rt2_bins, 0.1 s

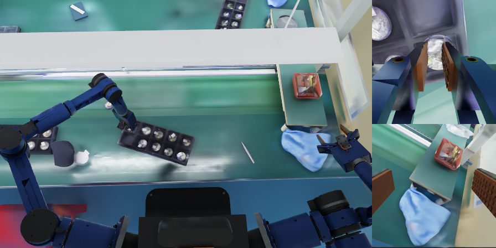R 324 -506 358, 80 3 -60, 30 -89 35, 75. L 474 267 66, 0 -1 -100, 54 84 0, 15. Camera -14 21 1295, 38 -1 -93, -2 -100 0

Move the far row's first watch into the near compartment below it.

0 128 128 128 128 128 128 0 123 129 129 128 128 128 239
